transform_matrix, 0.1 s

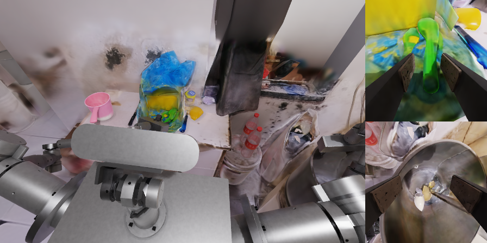R 378 -676 370, 32 -37 -87, -6 -93 37, 78. L 547 136 253, 75 -24 -62, -31 -95 0, 41. Camera -116 -74 982, 68 10 -72, 14 -99 0
right matrix: 0.945 -0.061 0.322 0.378 0.067 -0.925 -0.373 -0.676 0.321 0.374 -0.870 0.370; gripper: 0.078
left matrix: 0.585 -0.311 0.749 0.547 -0.194 -0.950 -0.243 0.136 0.787 -0.003 -0.617 0.253; gripper: 0.041

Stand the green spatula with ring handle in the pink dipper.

left matrix: 0.588 -0.304 0.750 0.547 -0.189 -0.953 -0.237 0.137 0.787 -0.003 -0.617 0.250; gripper: 0.014
